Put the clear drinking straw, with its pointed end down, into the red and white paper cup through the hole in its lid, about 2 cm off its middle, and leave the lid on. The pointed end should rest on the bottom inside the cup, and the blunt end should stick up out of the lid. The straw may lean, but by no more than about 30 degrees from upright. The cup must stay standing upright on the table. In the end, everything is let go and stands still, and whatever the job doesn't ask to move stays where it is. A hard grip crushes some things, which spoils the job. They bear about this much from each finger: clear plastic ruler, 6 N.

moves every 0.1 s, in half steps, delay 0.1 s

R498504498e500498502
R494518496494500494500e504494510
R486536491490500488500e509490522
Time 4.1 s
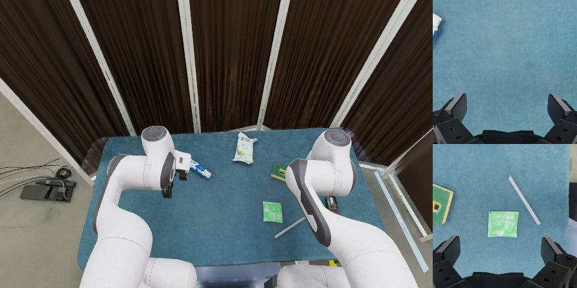C556 R579728351501600501493501400085e570645232 L453731355501600497493497400085e445645238

R475562483481500479500e513482538
R467588475477498467500e516474557
R461606469472496457500e517468577
R459618465472494449500e513466594
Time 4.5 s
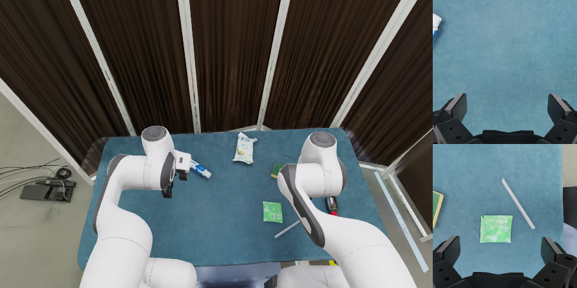C556 R575734348510599495494495400085e572644235 L453731355501600497493497400085e445645238

R459622461476490443500e506464606
R459624459482484439500e498466614
R460622455490478436500e488472618
R462620453498472436500e478476619
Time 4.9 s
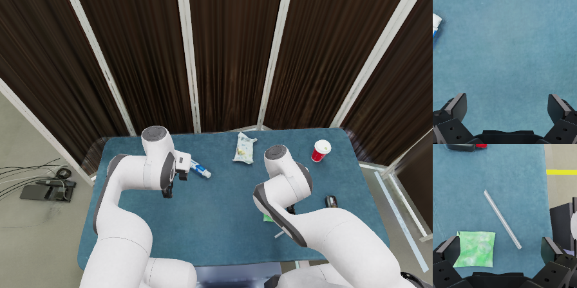C556 R569751341537592485496486401085e573640247 L453731355501600497493497400085e445645238

R464614451504468438500e466484617
R466606449510462444500e456490614
R466600449516456449500e446496608
R468592451518452455500e439502598
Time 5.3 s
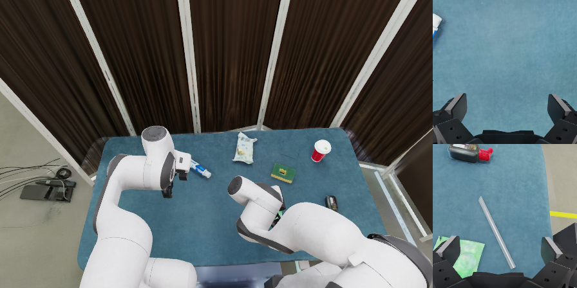C556 R563766334565576496508488401085e570637261 L453731355501600497493497400085e445645238

R468586451521452463500e433508588
R470578453521452471500e431512579
R474572457519454479500e432514568
R479562461515456485500e438516558
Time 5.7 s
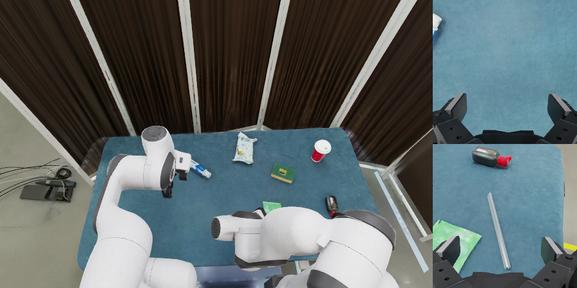C556 R558777326576562521530495405085e562638272 L453731355501600497493497400085e445645238

R483554465514462490500e444516546
R487542470510470494500e453514536
R491532480508480496500e465512527
R496520490504488498500e477508519
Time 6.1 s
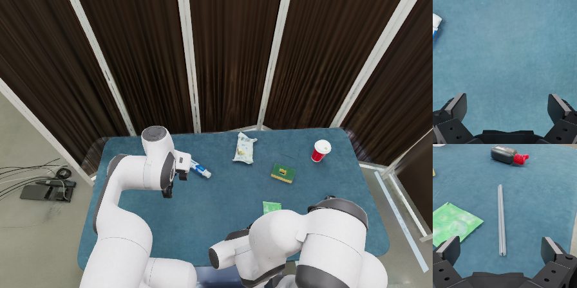C556 R555784321574556538547499412085e555640277 L453731355501600497493497400085e445645238

R500514496504492498500
R504510500
R506510502
R508510502
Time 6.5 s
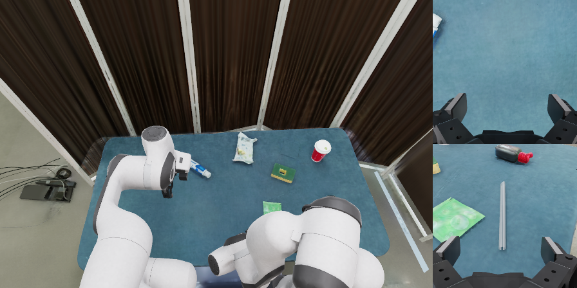C556 R554785320573555541550499413085e553640278 L453731355501600497493497400085e445645238

R508510502
R508510498
R504508498
R502504498
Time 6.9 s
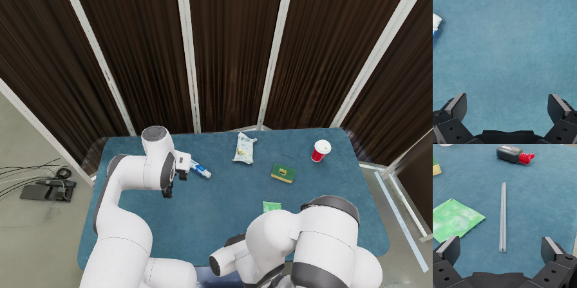C556 R555786320572554542551500414085e552640279 L453731355501600497493497400085e445645238

hold
hold
R496496502
R496496502
R496496502
R496496502
R496496502
R498496502
R498496502
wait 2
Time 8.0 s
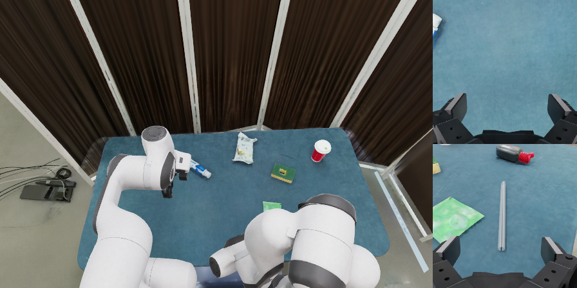C556 R555786320572554543551500414085e552641280 L453731355501600497493497400085e445645238

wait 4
R520514511500500500477
R541530523498500500477
R557544528498500500462
R565556522496504500476
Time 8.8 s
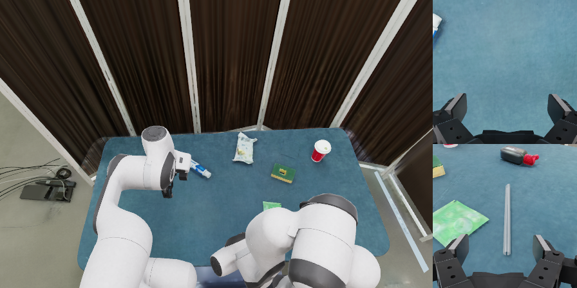C556 R556786323572553545553501415065e552641281 L453731355501600497493497400085e445645238

R558558510494506500482
R546558504494506500484
R534554501494504502489
R528548501496504502491
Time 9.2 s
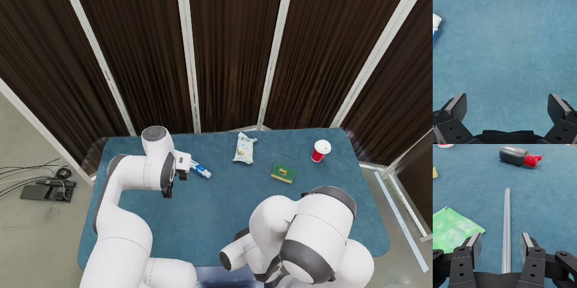C556 R564791327572553544552501415038e551643288 L453731355501600497493497400085e445645238

R522544501
R516536499
R512536500496504502492
R510536502496502502492
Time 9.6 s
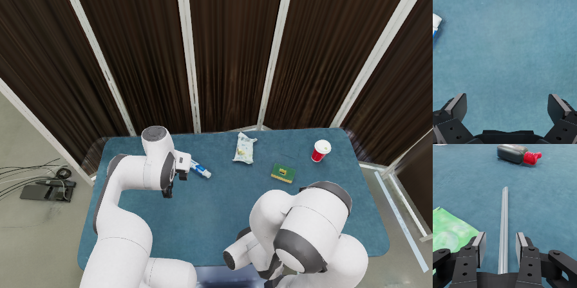C556 R567793328572553544552501414032e550644292 L453731355501600497493497400085e445645238

R512536502496502502494
R512536500496504502500
R512536498496504502500
R510536498496504502500
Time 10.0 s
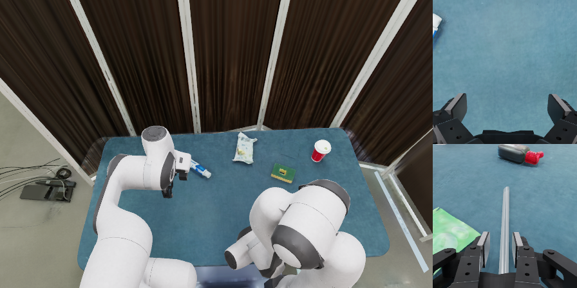C556 R568794329572553545552501415025e549645294 L453731355501600497493497400085e445645238

R508534496494504502500
R506530496494504502500
R504528496496504502500
R504526496496504502500
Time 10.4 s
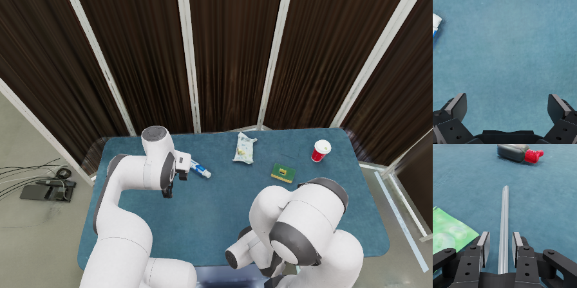C556 R569795329572553545552501415025e549646295 L453731355501600497493497400085e445645238

R504526496
R504524494
R504520496
R502512498
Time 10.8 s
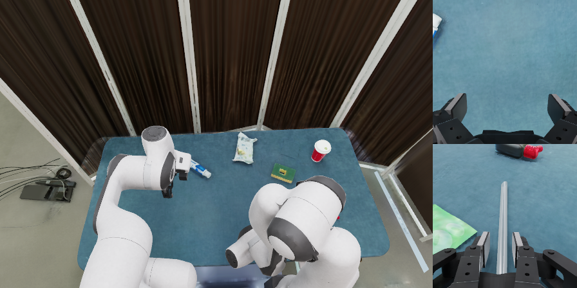C556 R570798329572554543551500414025e548647298 L453731355501600497493497400085e445645238

R498504500
hold
hold
hold
R498498500500500500486
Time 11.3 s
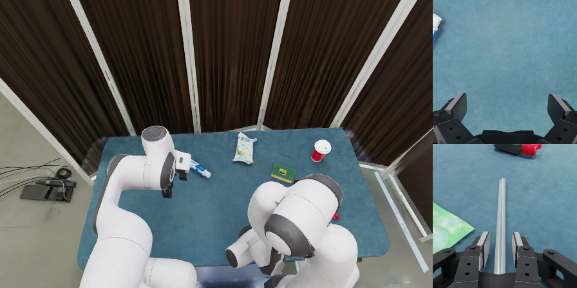C556 R570799329573554542551500414025e547648299 L453731355501600497493497400085e445645238

R498498500500500500486
R498498500500500500489
R496494498
R496494498
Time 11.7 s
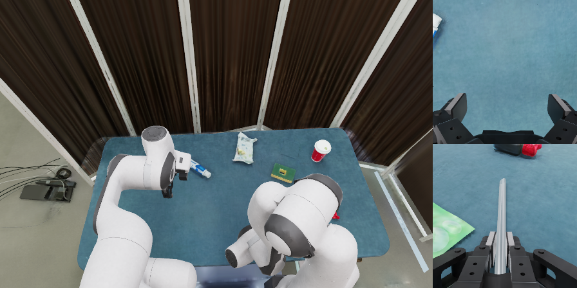C556 R570799329573554542551500414012e547648299 L453731355501600497493497400085e445645238

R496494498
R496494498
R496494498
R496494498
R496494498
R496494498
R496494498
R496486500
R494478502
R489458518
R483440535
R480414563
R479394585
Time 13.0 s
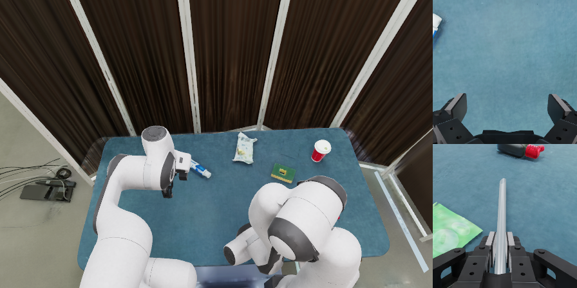C556 R567796332572555542550499414012e550646296 L453731355501600497493497400085e445645238

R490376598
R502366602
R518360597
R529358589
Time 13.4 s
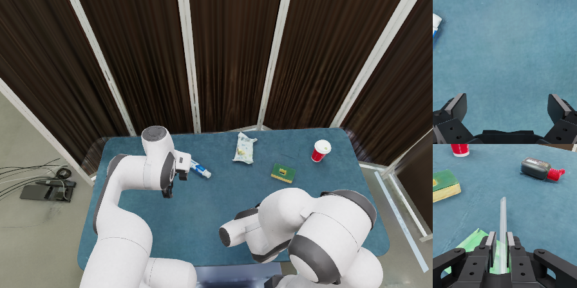C556 R562781347571555543552500414012e559640284 L453731355501600497493497400085e445645238

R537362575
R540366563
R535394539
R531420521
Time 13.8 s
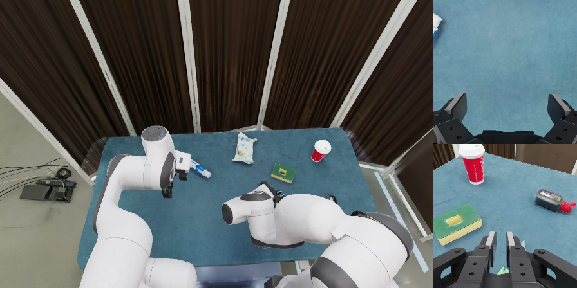C556 R565761360571555544552501414012e568637271 L453731355501600497493497400085e445645238

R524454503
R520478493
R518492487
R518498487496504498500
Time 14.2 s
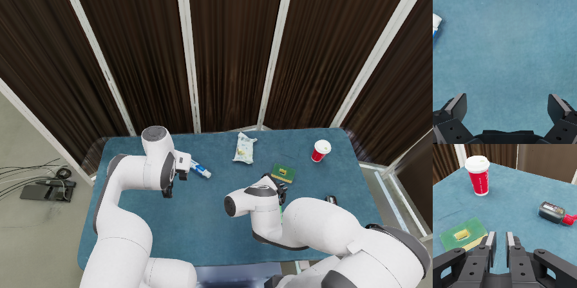C556 R567754363571555544552502414012e571637265 L453731355501600497493497400085e445645238

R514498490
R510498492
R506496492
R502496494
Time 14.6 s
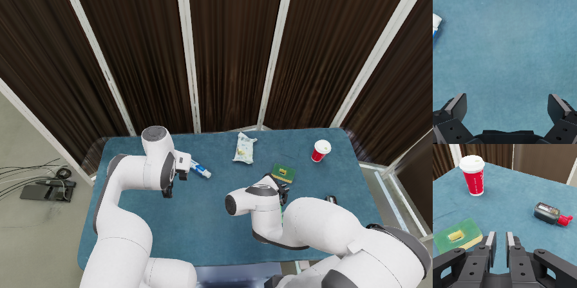C556 R568754362572555542550500414012e572637265 L453731355501600497493497400085e445645238

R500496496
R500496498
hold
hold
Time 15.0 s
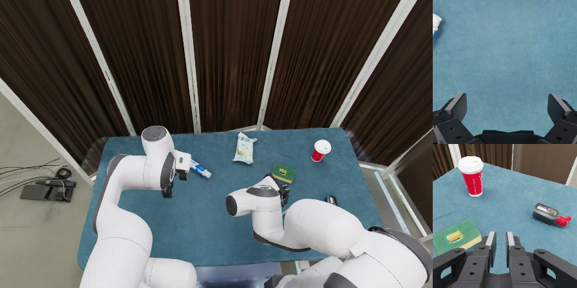C556 R569754362572555542550500414012e572637263 L453731355501600497493497400085e445645238

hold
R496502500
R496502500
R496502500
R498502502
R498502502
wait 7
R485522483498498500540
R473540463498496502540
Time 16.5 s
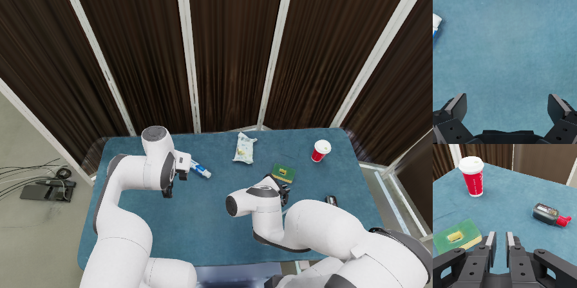C556 R569753361572555542551500414013e573637263 L453731355501600497493497400085e445645238

R468548457498496502540
R462558447500498502529
R458564443502498504518
R458566443502498504506
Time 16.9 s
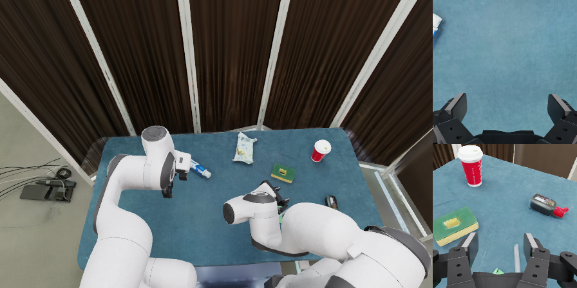C556 R564759355571556543553498415052e572637264 L453731355501600497493497400085e445645238

R456570442
R456572440500498504500
R456570442
R458568443
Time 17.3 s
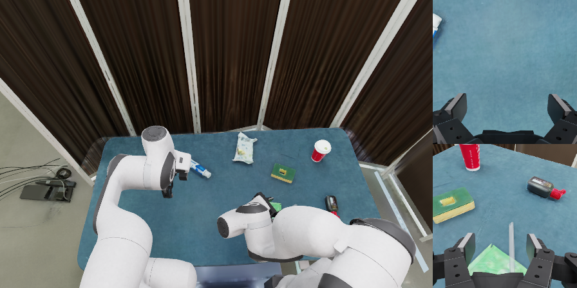C556 R558767347569557544554498416055e568637268 L453731355501600497493497400085e445645238

R462562449502500504500
R466556455
R471548463500500504500
R475540469
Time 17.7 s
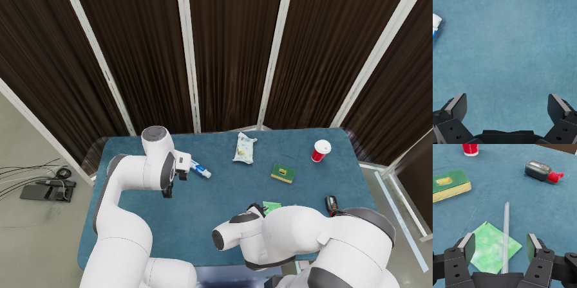C556 R554775340568558544556498417055e563638273 L453731355501600497493497400085e445645238

R477532475
R477528479
R477524483
R477524485504502504500
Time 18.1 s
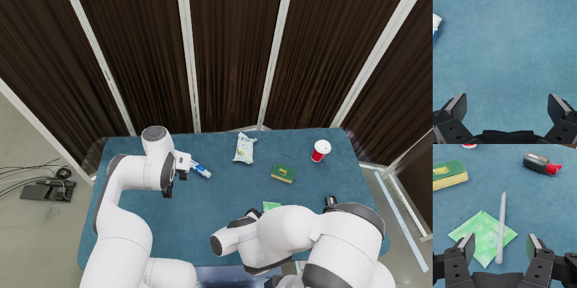C556 R552779336568559544556497417055e560638275 L453731355501600497493497400085e445645238

R480522487
R482522487
R482522487
R484520491
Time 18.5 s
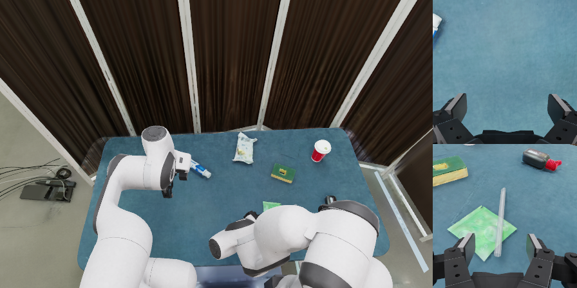C556 R550780334567559545556498418055e558639277 L453731355501600497493497400085e445645238

R484516493
R486514495
R486512497
R488510496
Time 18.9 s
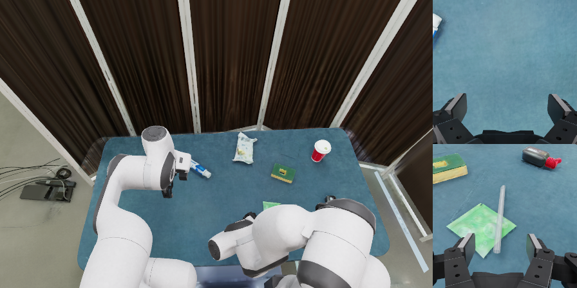C556 R550781334567559545556498418055e557639278 L453731355501600497493497400085e445645238

R488510496
R490510496
R494508496
R498506500
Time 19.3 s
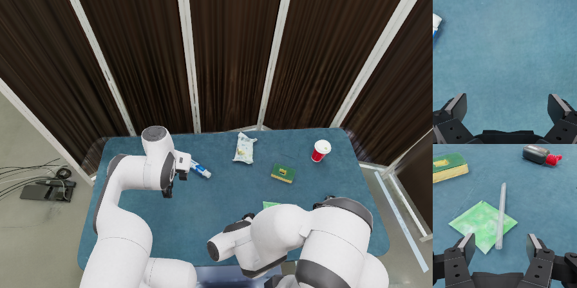C556 R548782333567559545556500417055e556639278 L453731355501600497493497400085e445645238

hold
R504498502
R504496504
R504496504
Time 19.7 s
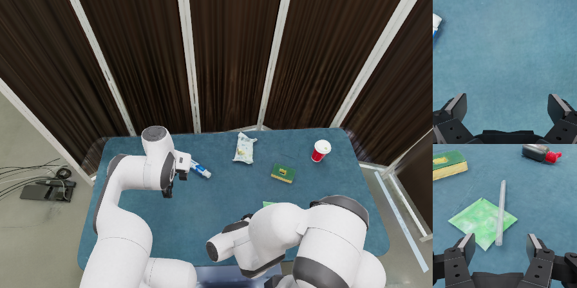C556 R548783333567559545556500417055e555640280 L453731355501600497493497400085e445645238

R504496502
R502496502
R500496502
R500496502
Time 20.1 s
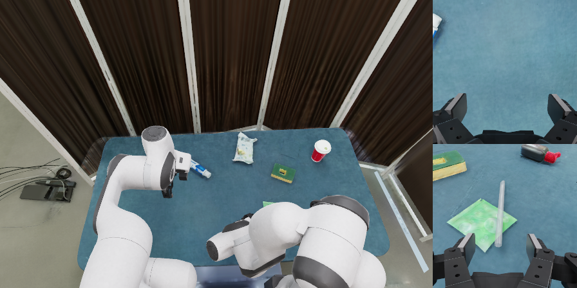C556 R548783333567559544555500416055e555640280 L453731355501600497493497400085e445645238

R500496502
R500496502
R500496502
R502496502
R502496502
R502496502
R502496502
R500496502
R519512515498500502495
R535528529498502504495
R549542538496502504488
R553554538496504504492
R547558526496504504494
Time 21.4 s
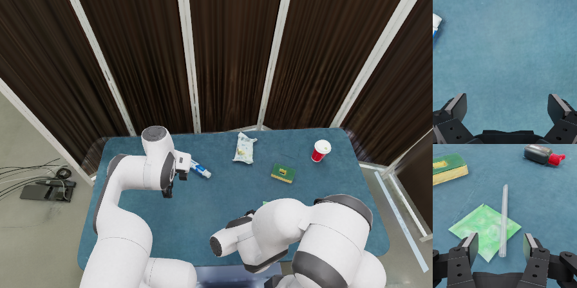C556 R552784338567560544555500416045e556640282 L453731355501600497493497400085e445645238

R537558517496504504491
R526556511496502504491
R520550511498502504492
R514544511
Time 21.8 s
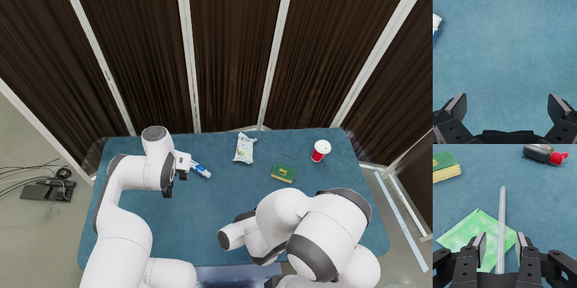C556 R559788341567561542554499416033e556641287 L453731355501600497493497400085e445645238

R512540512500500504492
R510538512500500504492
R510540512498500504494
R506536510
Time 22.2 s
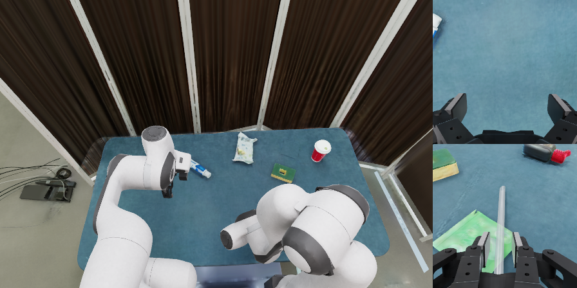C556 R561790342567561543554500416025e555642290 L453731355501600497493497400085e445645238

R504536508
R504536508
R502534506
R502534504
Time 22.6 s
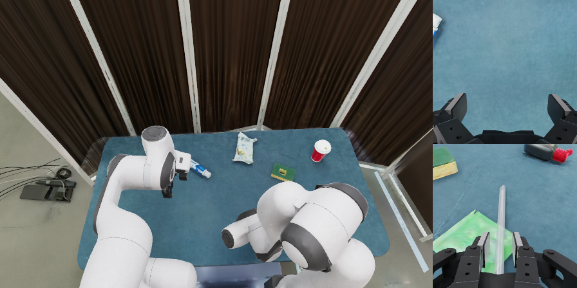C556 R562791343567561542554499416025e555643291 L453731355501600497493497400085e445645238

R500532504
R500530504
R500528504
R500528504
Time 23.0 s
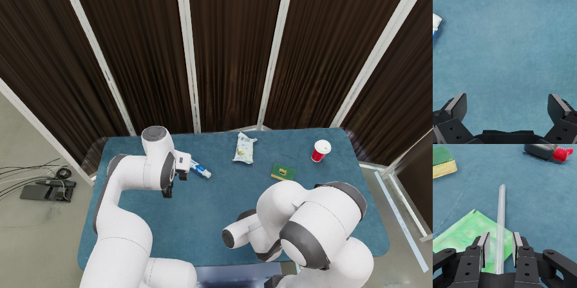C556 R562792343567561542554499416025e555643293 L453731355501600497493497400085e445645238

R500524502
R500518500
R498510500
hold
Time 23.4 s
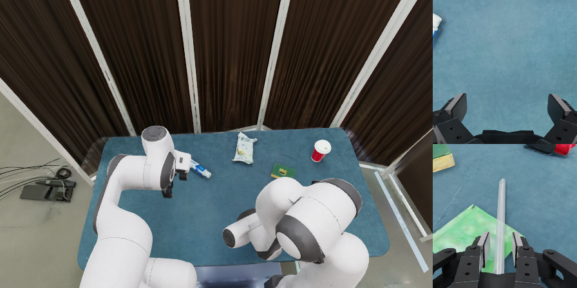C556 R562795343567562541553499415025e554644296 L453731355501600497493497400085e445645238

R498496502
R498494502
R500492500
R500494500
R500494500
R500494500
R500494498
R500494498
R500494498
R500494498
R502494498
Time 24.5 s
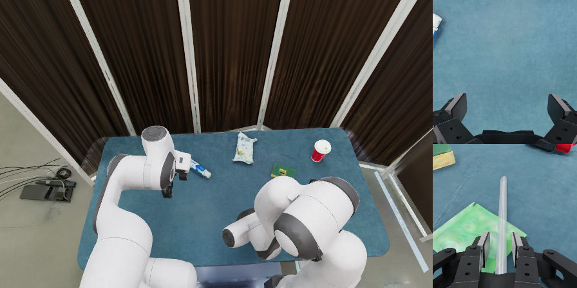C556 R562796344566562541553499415025e553645297 L453731355501600497493497400085e445645238

R502496498
R504496496
R504498496
R502500496
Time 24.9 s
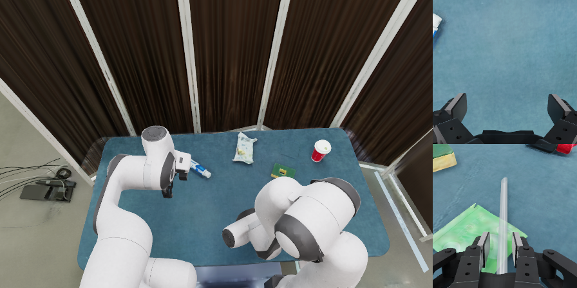C556 R562795344566562542553500416025e553645296 L453731355501600497493497400085e445645238

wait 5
R500504500
hold
hold
R500504500500502498486
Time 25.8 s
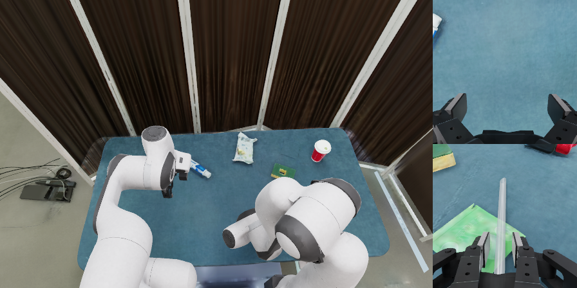C556 R562795343566562542554500416025e553645296 L453731355501600497493497400085e445645238

R500504500500502498486
R500504500500502498489
hold
hold
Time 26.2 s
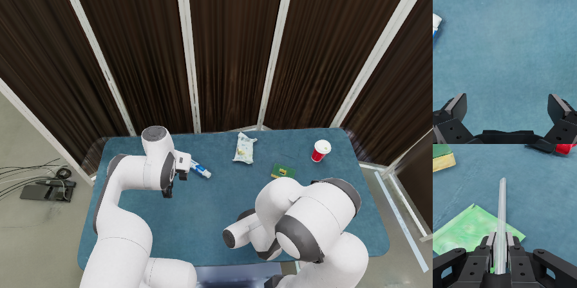C556 R562795343566562542554500416011e553645296 L453731355501600497493497400085e445645238

hold
hold
hold
hold
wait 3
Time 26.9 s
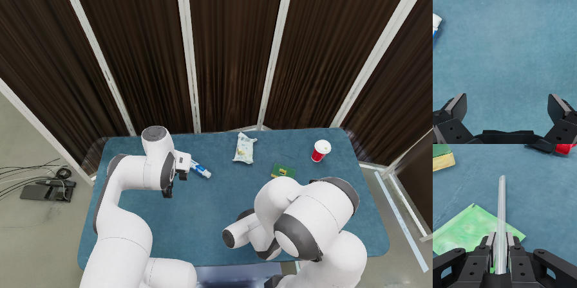C556 R562796343567562542553499415012e553645297 L453731355501600497493497400085e445645238

hold
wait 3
R500488500
R500478500
R498458504
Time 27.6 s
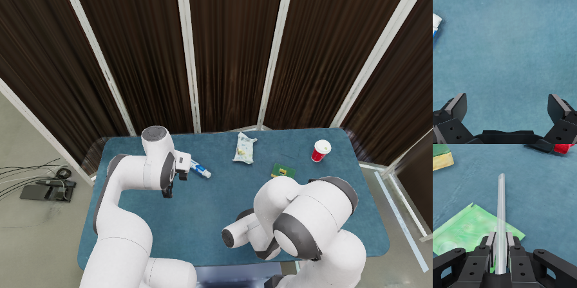C556 R562796343567562541552499415012e553645297 L453731355501600497493497400085e445645238

R498438508
R501404520
R505374530500494502500
R515350539500492502500
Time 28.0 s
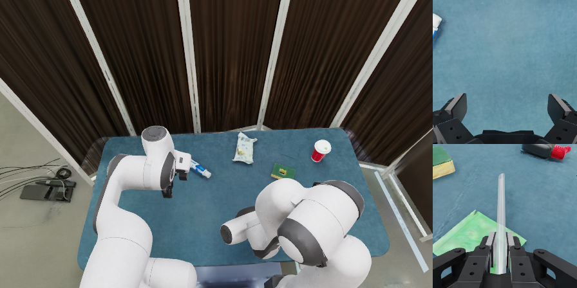C556 R561791345569561539550499414012e556643291 L453731355501600497493497400085e445645238

R528338545502492502500
R540338553500494502500
R548346554
R548372548
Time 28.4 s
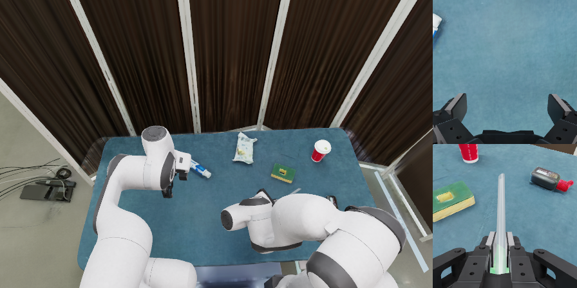C556 R562769354568561541552500414012e567638273 L453731355501600497493497400085e445645238

R546394542
R533434525
R522464511
R514484501
